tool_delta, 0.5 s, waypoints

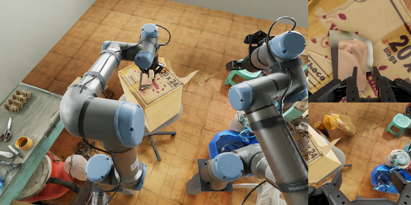R 357 631 530, -1 88 47, 100 1 -1, 87. L -32 841 672, -1 100 0, 100 1 -1, 30. Camera 1173, -2 86 50, 100 2 0

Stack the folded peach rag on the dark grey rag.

L483489426500500500499
